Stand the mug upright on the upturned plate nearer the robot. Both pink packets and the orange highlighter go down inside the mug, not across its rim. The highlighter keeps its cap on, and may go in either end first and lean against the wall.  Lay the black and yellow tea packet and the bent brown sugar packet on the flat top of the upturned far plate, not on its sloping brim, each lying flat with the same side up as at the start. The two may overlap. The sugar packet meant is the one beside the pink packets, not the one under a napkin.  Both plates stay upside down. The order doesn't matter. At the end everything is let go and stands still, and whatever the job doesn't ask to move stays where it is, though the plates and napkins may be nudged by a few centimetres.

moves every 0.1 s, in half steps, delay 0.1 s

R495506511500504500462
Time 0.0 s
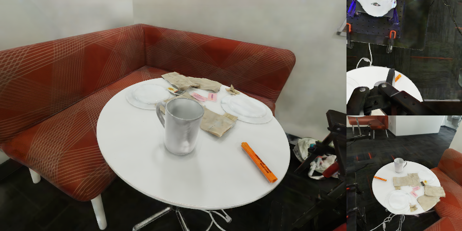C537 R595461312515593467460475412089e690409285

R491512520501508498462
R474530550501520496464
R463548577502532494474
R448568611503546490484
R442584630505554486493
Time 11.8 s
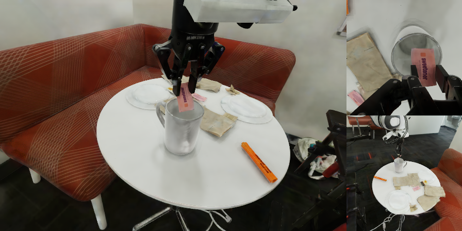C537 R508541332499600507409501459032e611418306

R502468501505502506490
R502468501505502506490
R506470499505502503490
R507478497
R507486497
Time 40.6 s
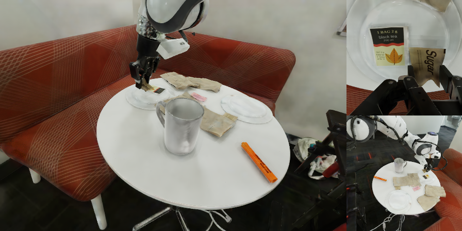C537 R476569391482598506451496413040e587466333

R502478501506500495490
R501482498506500495490
R502486497
R505492496
R505494496
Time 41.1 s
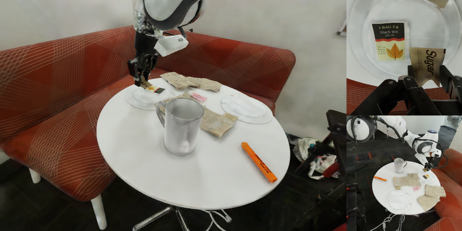C537 R475567391484598509451500413040e587467333

R507496500
R507496500
R506496499
R505498496
R505498496
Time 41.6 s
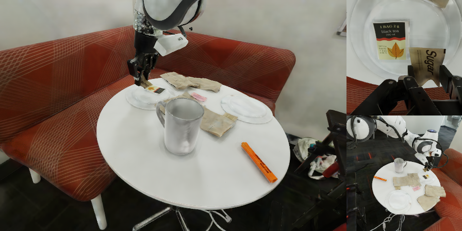C537 R475567392484598510451501413040e587466332

R505500496
R505502496
R502502497
hold
hold
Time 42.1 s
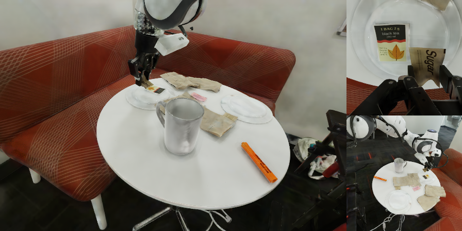C537 R476567391485598509451501413040e587466332

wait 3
R498512499
R500522500
R499538502
R498550503
R494550505
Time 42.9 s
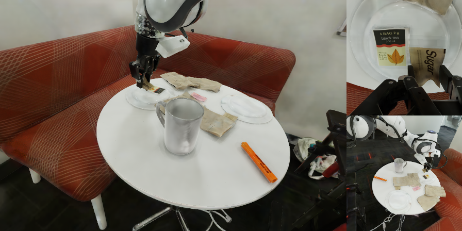C537 R477569390486599509451501413040e587466332

R491548506
R490534507
R487522508
R486514510501500506515
R486510510501500506515
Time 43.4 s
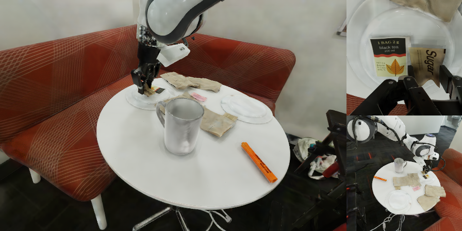C537 R478574390486599509451501413040e587468332

R486510510499500504515
R487512508499500504508
R487512508
R488510506
R491506506
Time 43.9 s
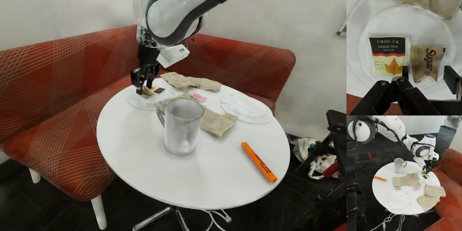C537 R478575391485598509451500413054e586469332

R492502504
R494498501
R496496499
R500498497
R502498497
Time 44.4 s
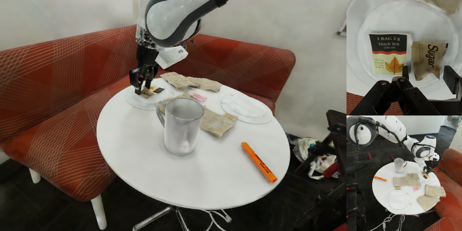C537 R476576392483598509450500413054e586471333

R505500496
R505500496
R505500496
R505500496
R505500496
R504500498
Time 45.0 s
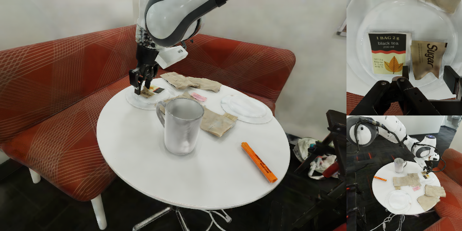C537 R476575391483598509451499413054e586471333

R504500498
hold
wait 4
R503484500
R503470500
R522434501503500502500
